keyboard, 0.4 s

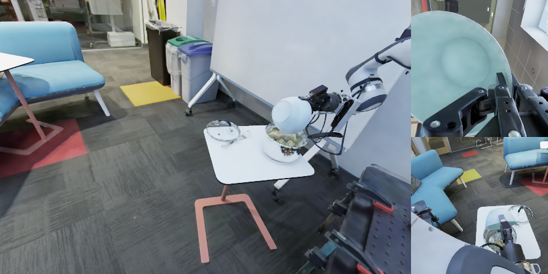R 396 308 692, -94 -14 -32, 14 -99 2, 4. Camera 561, 6 60 80, 99 -10 0

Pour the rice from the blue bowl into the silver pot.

> x4
